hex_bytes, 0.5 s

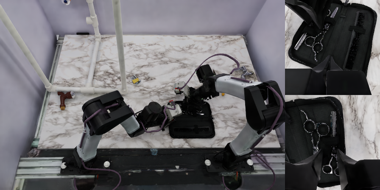R 240 919 474, -50 86 4, 11 2 99, 33. L 165 921 400, 87 37 32, 34 1 -94, 0. Camera 942, 1 86 50, 100 -1 0

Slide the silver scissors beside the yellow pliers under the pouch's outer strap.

8B97D76A67E87EC8419E69407DF82B7BD94C82EFFF
